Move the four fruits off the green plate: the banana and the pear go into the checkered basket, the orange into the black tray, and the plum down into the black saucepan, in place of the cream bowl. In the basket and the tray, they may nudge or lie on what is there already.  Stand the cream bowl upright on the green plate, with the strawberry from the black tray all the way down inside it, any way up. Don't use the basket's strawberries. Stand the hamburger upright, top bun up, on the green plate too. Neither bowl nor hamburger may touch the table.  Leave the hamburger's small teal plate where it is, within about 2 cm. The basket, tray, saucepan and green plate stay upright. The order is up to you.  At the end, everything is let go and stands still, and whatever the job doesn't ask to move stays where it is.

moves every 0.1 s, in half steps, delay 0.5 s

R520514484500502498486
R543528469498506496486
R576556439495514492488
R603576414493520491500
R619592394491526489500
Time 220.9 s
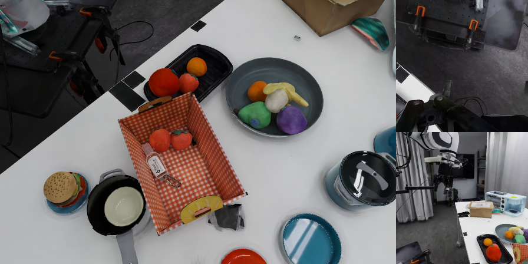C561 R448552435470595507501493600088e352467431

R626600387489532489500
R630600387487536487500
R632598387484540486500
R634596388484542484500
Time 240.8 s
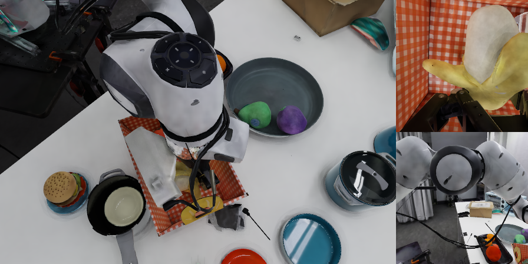C561 R497637300502600498450502587051e416518372

R492490499498498502512
R493462507
R491436513
R496392517500504500500
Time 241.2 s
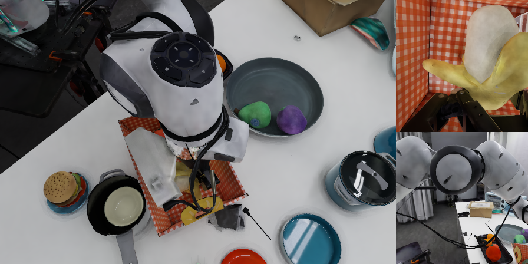C561 R497637299502600498450503586053e416518372

R496358521500510500500
R512350539498518502500
R529354561496526502500
R563400594494534505514
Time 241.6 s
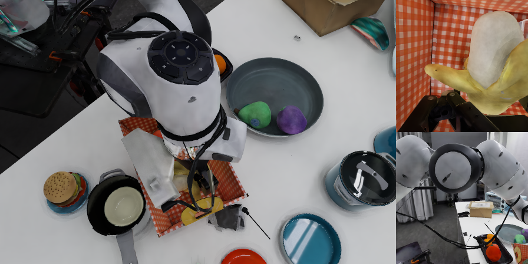C561 R496635298502600496449505586068e415516373

R589444613491540505514
R606500625489546505512
R617540626485550506500
R618564622485550506500
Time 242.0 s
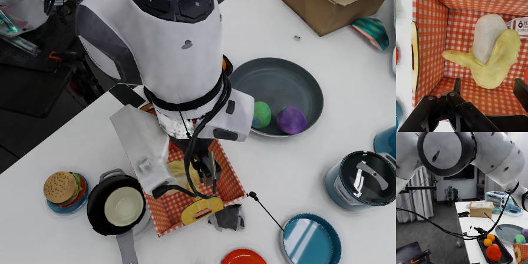C561 R497617298504600492451509587068e413507377

R621578613482548504500
R617576594484542502500
R610570580486536502500
R585554557490528501500
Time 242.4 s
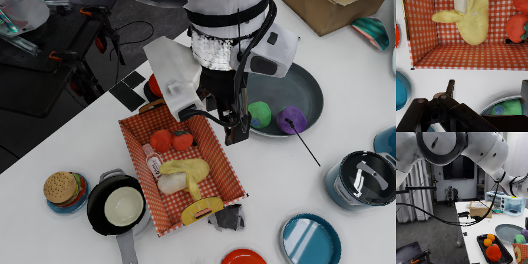C561 R511607314502599486466513593082e417502387

R565542539492524501500
R542524515494518503500
R526514501496514502500
R517506494498510502500
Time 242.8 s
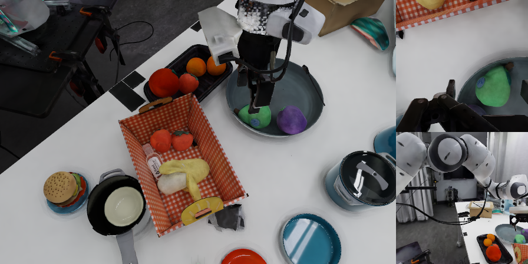C561 R526616334497598479484520597082e427508396

R513504494498508502500
R512506499498508504500
R510508501500508504500
R514506502498506502500
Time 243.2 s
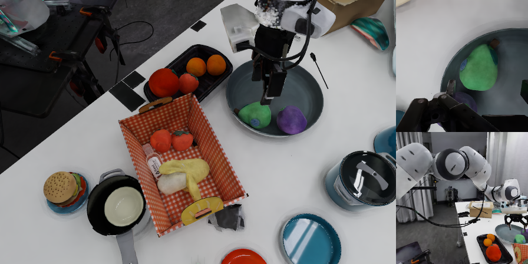C561 R534622342496597477492523597082e433515400

R520498500
R520488498
R516484498
R508484497
